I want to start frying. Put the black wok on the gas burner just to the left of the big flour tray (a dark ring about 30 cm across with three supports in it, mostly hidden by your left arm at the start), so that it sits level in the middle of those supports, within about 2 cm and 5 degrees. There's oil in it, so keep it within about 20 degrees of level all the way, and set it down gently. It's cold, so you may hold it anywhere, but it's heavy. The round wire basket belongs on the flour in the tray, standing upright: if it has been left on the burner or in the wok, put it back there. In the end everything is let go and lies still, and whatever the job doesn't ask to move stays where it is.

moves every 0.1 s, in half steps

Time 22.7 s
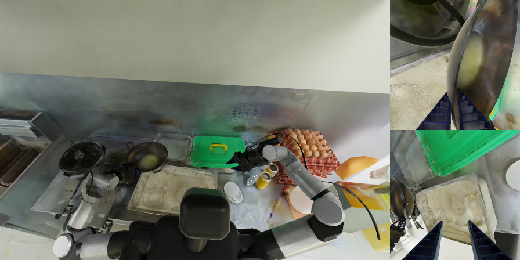C547 R549704368445578529567562460040e610645290 L410727374518579559519439577012e377698276

L452500497498486502490
L438498496498480502490
L420498496498476502490
L450500495500486502490e504512494
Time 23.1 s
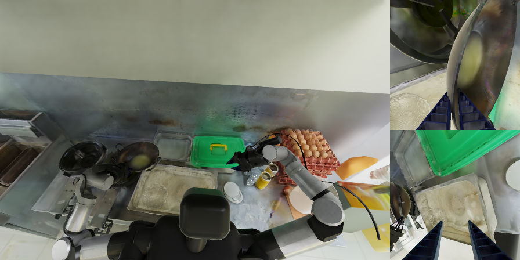C547 R549704368445578529567562460040e610645290 L398727373510579560510439579012e377698274

L452502497500484502490e504512494
L440500496498480502490
L421500495498476502490
L427518493498480502490
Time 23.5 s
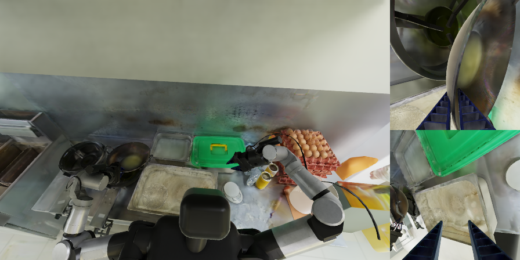C547 R549704368445578529567562460040e610645290 L386727372500579561500439579012e378700272

L433532493500482502490
L447530494498486500490
L464532494498490500490
L476536496
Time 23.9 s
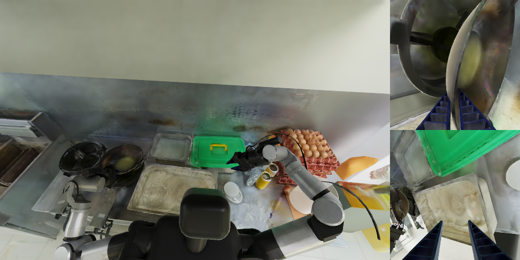C547 R549704368445578529567562460040e610645290 L376733371495579561494439579013e379703269

L481538493498496500490
L486530497
L490522499
L492520497
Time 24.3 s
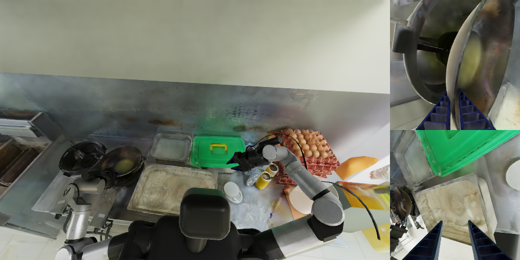C547 R549704368445578529567562460040e610645290 L373738371494579560493439579013e380705268

L494518496
L494516496498498500490
L496514498
L496514498
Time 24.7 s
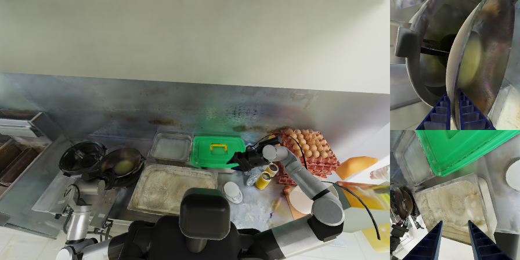C547 R549704368445578529567562460040e610645290 L372741371493580560492440579013e380706267

L496514498
L494514496
L496510498e504512500
L500506498e504510502
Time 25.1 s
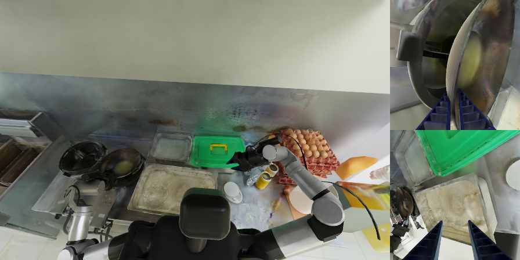C547 R549704368445578529567562460040e610645290 L372742370493580560492439579013e381708267

hold
hold
hold
L500512498500498500490
L502520498
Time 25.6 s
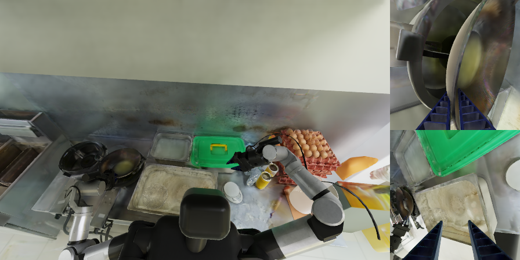C547 R549704368445578529567562460040e610645290 L372743371493579561492439579012e381709267

L502526498
L500524496500500500490
L500522494
L502518494
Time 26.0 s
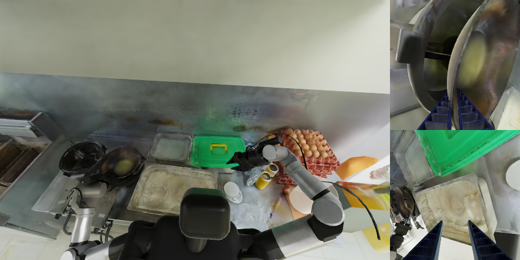C547 R549704368445578529567562460040e610645290 L372746371493578562492438578010e382711266

L502516494
L502518494
L502520494
L502520494
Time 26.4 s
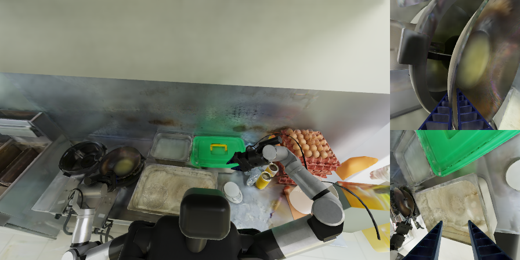C547 R549704368445578529567562460040e610645290 L372748371493578562491438578008e383712265

L502514496
L502510496
L500508496
L500508496
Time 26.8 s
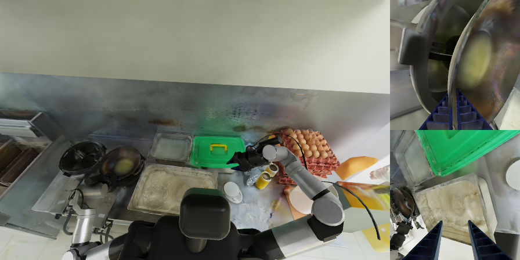C547 R549704368445578529567562460040e610645290 L372749370493578562492438578007e383712265

L500508496
L500506496
L500504498
hold
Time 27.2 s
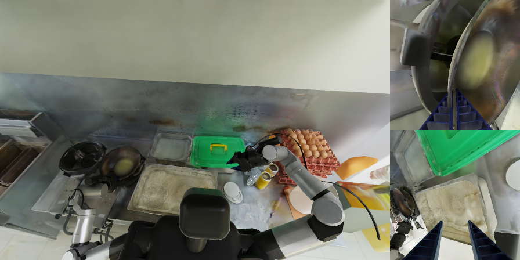C547 R549704368445578529567562460040e610645290 L372749370493579561492438578007e383712265

hold
hold
hold
L500500500500500502528
L500500500500500502528
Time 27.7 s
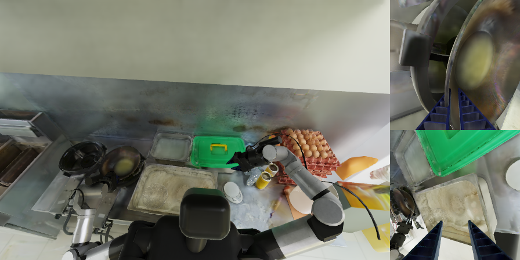C547 R549704368445578529567562460040e610645290 L372749371492578562492438578021e383712265

L502502498500500500520
L502504496
L500504496
hold
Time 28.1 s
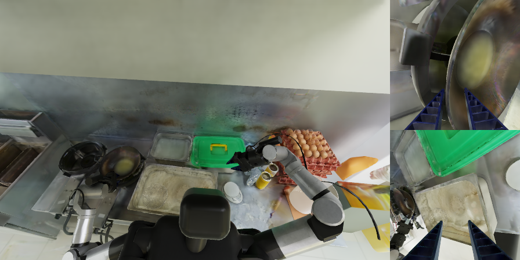C547 R549704368445578529567562460040e610645290 L372749370492578562492438578033e383712265

hold
L501488488
L503474480
L504456468
L505442458
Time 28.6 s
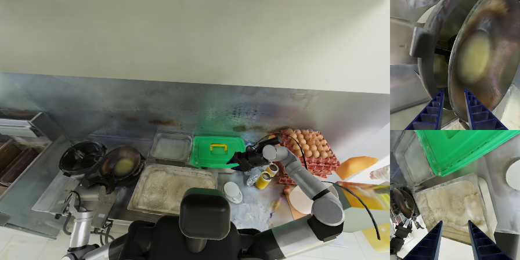C547 R549704368445578529567562460040e610645290 L373743365493579561492438578033e383710261

L505432452
L505428452
L503434458
L502440466
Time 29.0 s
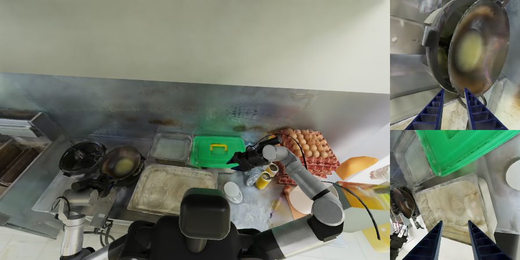C547 R549704368445578529567562460040e610645290 L374729356493579561492438578033e382707257

L501466482
L500490496
hold
hold
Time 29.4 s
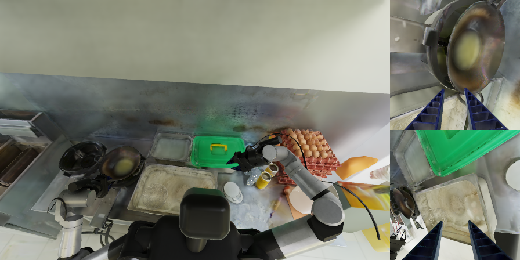C547 R549704368445578529567562460040e610645290 L374726354492578562492438578033e382705257

hold
hold
hold
hold
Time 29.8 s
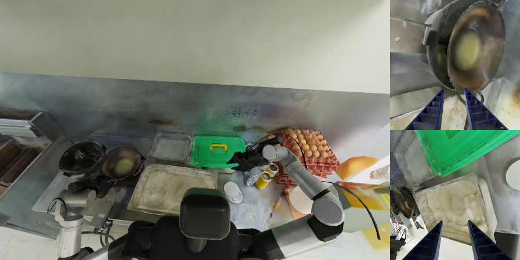C547 R549704368445578529567562460040e610645290 L374726354492578562492438578033e382705257

hold
hold
hold
hold
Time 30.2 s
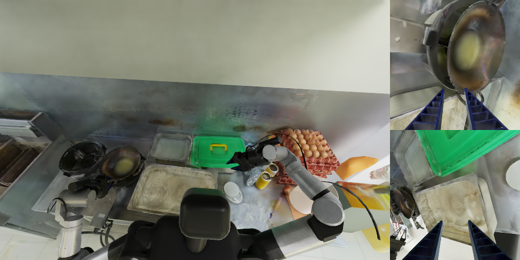C547 R549704368445578529567562460040e610645290 L374726354492578562492438578033e382705257

hold
hold
hold
hold
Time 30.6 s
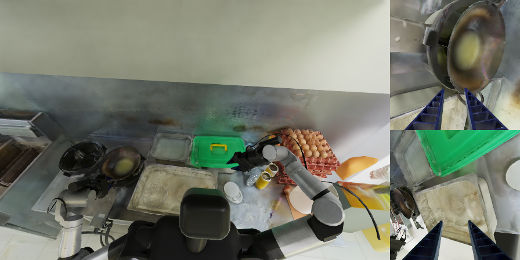C547 R549704368445578529567562460040e610645290 L374726354492578562492438578033e382705257

done
